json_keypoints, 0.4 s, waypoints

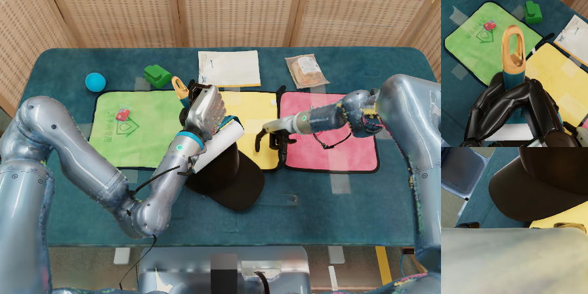R 415 -127 57, -66 39 -64, 74 46 -48, 96, tips -18 78 133, -24 158 136, -35 86 99, -47 84 79, -64 80 72. L 444 76 250, 47 36 -80, 65 -76 4, 25, tips 26 96 108, 50 122 128, 46 83 83, 57 81 65, 70 83 52. Camera -5 4 844, 50 1 -87, 1 -100 0
{"right": {"points": [494.1, -173.4, 134.6, 371.9, -153.7, 85.2, 458.0, -100.2, 29.3], "thumb": [-17.6, 78.0, 133.1], "index": [-24.2, 157.6, 136.2], "middle": [-34.8, 86.0, 98.5], "ring": [-46.5, 84.0, 79.3], "little": [-63.8, 79.8, 72.5]}, "left": {"points": [386.9, 32.4, 346.4, 458.5, 59.0, 251.1, 428.9, 93.2, 249.2], "thumb": [26.3, 95.5, 108.4], "index": [50.0, 122.4, 128.3], "middle": [46.5, 82.9, 83.0], "ring": [56.6, 81.0, 65.3], "little": [70.1, 83.2, 52.2]}}

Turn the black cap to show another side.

{"right": {"points": [481.4, -170.3, 121.6, 361.0, -154.3, 67.1, 447.5, -99.4, 14.2], "index": [-24.2, 157.7, 136.1]}, "left": {"points": [426.0, 76.8, 348.7, 482.9, 95.2, 242.8, 457.3, 124.6, 241.4], "thumb": [26.7, 95.1, 109.1], "index": [50.0, 122.6, 128.3]}}
